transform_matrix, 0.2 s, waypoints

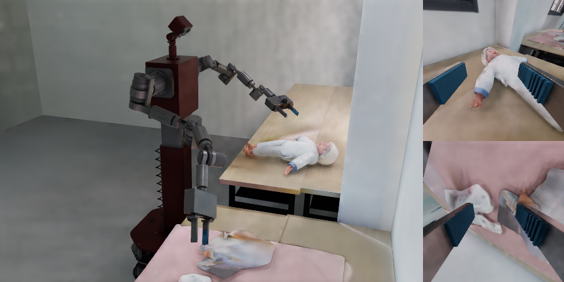R 429 -802 82, 19 -61 -76, 29 78 -55, 58. L 539 396 212, 71 -62 -33, -66 -75 0, 74. Base. Camera 872 -1937 888, -31 89 -34, 94 33 0
right matrix: -0.936 0.292 0.195 0.429 0.116 0.781 -0.614 -0.802 -0.332 -0.552 -0.765 0.082; gripper: 0.058
left matrix: 0.243 -0.657 0.714 0.539 -0.217 -0.754 -0.620 0.396 0.945 -0.004 -0.326 0.212; gripper: 0.074
base: 0.000 0.000 0.000

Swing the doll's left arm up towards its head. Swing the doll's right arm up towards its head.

right matrix: -0.864 0.405 0.299 0.443 0.198 0.819 -0.538 -0.772 -0.463 -0.406 -0.788 0.115; gripper: 0.059
left matrix: 0.246 -0.656 0.713 0.539 -0.216 -0.754 -0.620 0.396 0.945 -0.002 -0.327 0.212
